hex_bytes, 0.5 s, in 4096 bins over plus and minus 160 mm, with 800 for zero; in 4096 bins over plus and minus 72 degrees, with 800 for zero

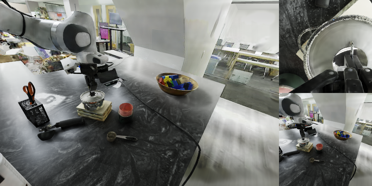R -219 336 507, -1 100 -2, -57 2 82, 3. Camera 474, 5 52 85, 100 -9 0

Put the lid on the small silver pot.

80A80185880A7FC804FFF
